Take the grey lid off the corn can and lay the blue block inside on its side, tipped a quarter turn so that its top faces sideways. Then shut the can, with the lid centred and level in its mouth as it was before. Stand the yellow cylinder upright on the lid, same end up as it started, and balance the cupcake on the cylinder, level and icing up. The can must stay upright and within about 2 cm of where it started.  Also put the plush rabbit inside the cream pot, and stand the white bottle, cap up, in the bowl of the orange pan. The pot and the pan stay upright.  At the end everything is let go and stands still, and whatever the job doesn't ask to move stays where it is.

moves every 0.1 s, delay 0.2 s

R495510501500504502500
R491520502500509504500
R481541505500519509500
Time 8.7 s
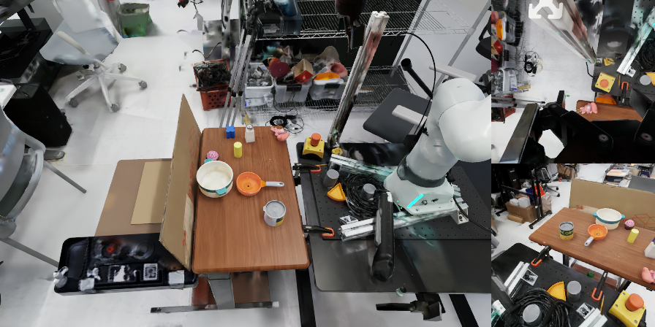C551 R577602443525593527515524404089e671543381

R473559507500527513500
R468574509499534514500
R465582510498538515500
R463584510497540515500
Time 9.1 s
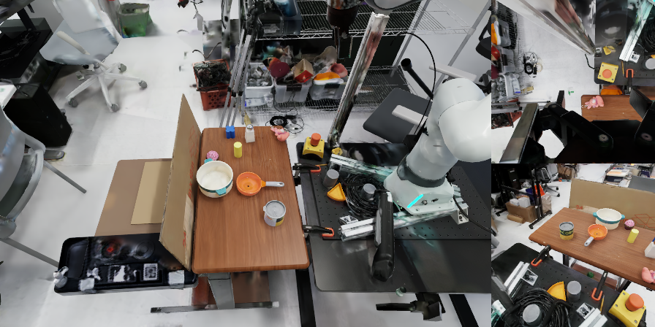C551 R572613444520595525497526403089e668542382

R462585511496541514500
R462584511495542513500
R462583512495542512500
R461583513495543511500
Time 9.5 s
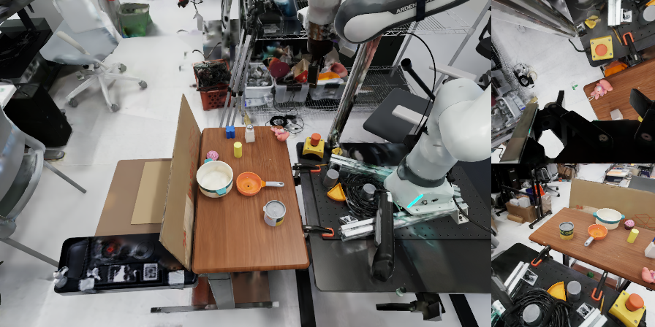C551 R561638446513598516457520412089e656539385

R461583513494543510500
R464576513494539508500
R468569513494535506500
R474551513496527504500
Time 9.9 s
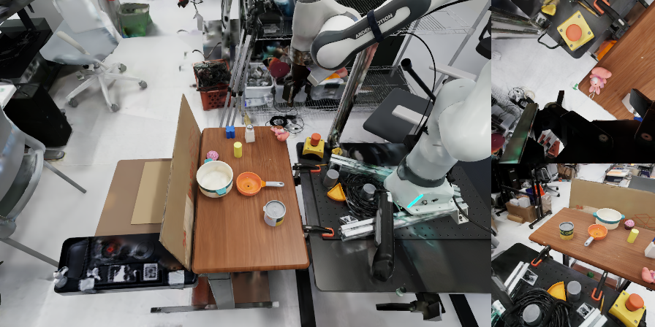C551 R551662448505600506424507436089e638539391

R478536513497520503500
R484519511499513502500
R489507508499508501500
R492500506500505501500
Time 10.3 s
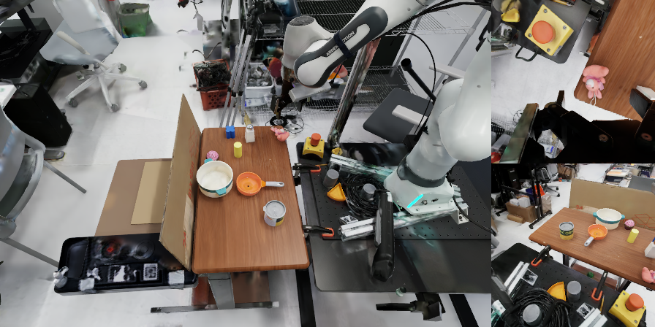C551 R545679450501600500410501457089e622542396

R494498505500503501500
R495498504500503501500
R496499503
R496499503
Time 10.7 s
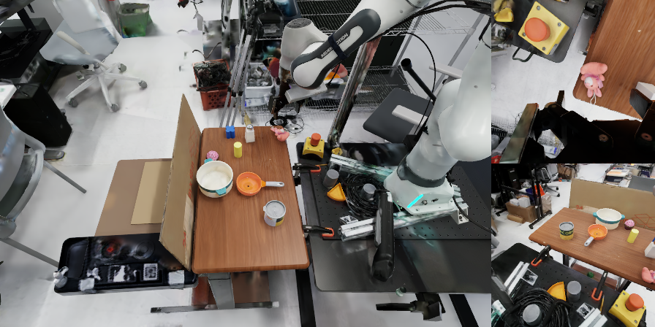C551 R543680451501600500408501460089e619542397

R498500502
R499501502
hold
hold
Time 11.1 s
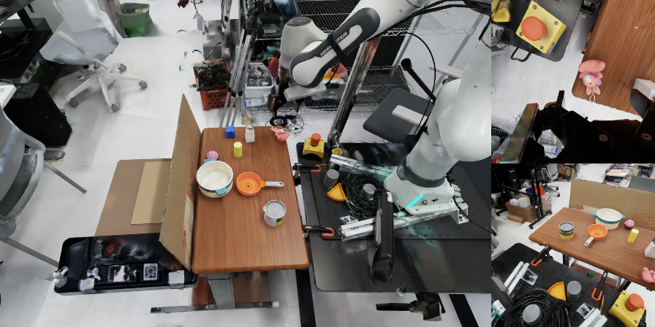C551 R542679452500600500408500462089e619542397

hold
hold
hold
hold
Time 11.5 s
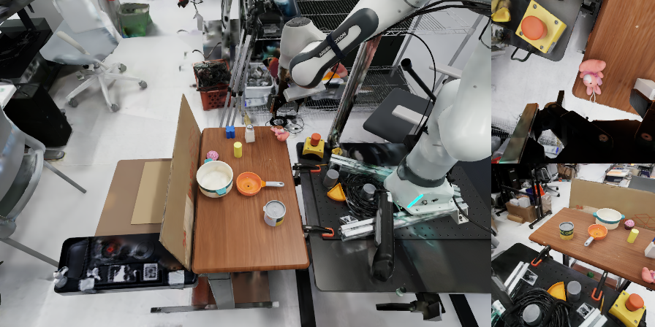C551 R542680452500600500407500462089e618543398

R499509499
R499519498
R498539496500501500500
R497556495500502500500
R498562493
R499561494
R499547496
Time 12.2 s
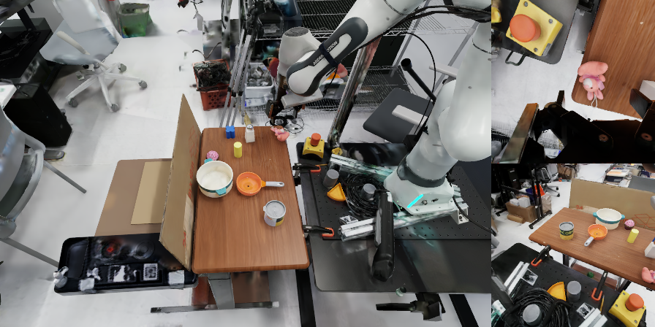C551 R542689452500600500406500466089e612546399

R499533498
R497516500
R496505501
R496499500500497502500
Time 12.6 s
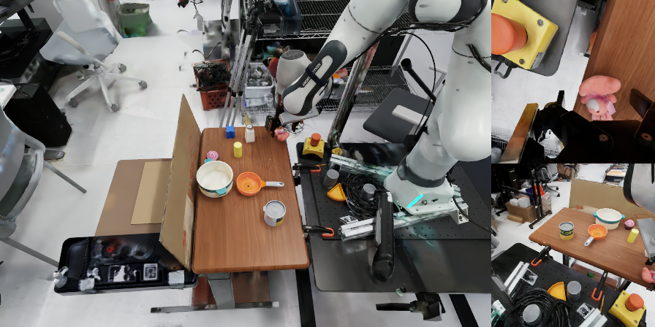C551 R542704450502600500406502467089e602552402

R497498500500497502500
R498498498499497501500
R499498498
R500498499
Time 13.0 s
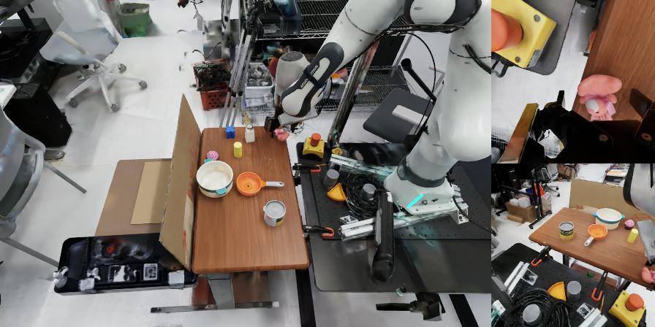C551 R541705451501600500406501466089e600553403

R500498499
R501498499
R501498499
R501498498
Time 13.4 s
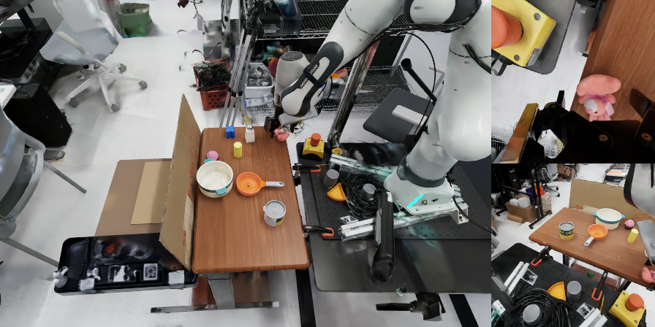C551 R541705451500600500407500464089e600553404

R501498499
R501498499
R501499499
R501499499500501500460
R501499498500501500460
R502499498500500500460
R502500498500500500460
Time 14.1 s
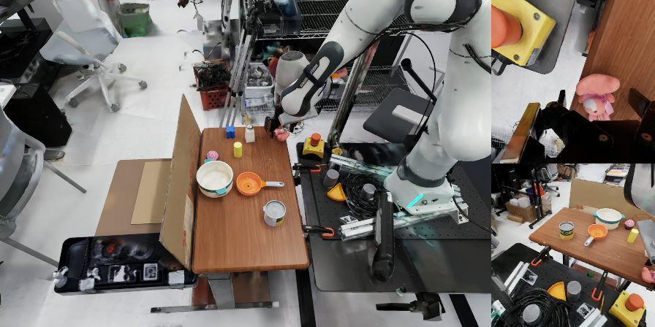C551 R541705451500600500407500464081e601552404

R502500498500500500460
R502500498500500500460
R502500498500500500460
R501500499500500500460
